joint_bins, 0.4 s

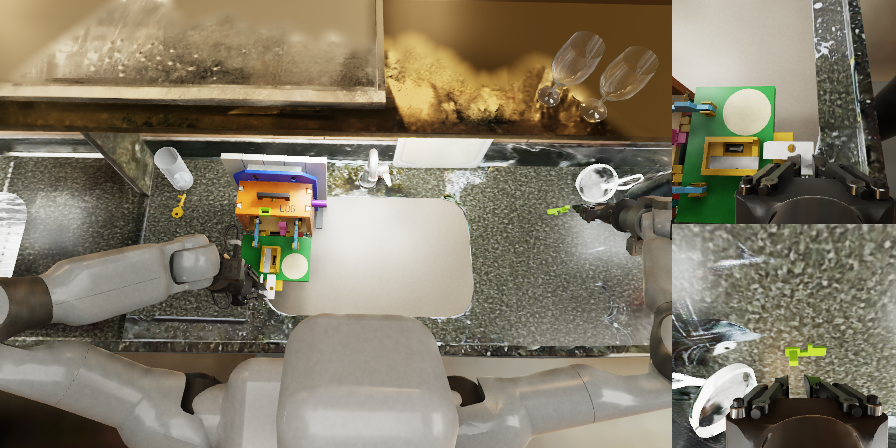R joints 74 16 -143 59 -95 25 36, 514 -671 76, 49 8 -87, -16 99 0, 20. L joints -92 -44 140 -136 -66 19 27, 253 151 135, -1 -37 -93, -100 3 0, 14. Camera 50 -5 1217, 33 -1 -94, 1 -100 1

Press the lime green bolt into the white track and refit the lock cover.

105 133 137 121 139 117 129 76 128 128 128 128 128 128 128 0
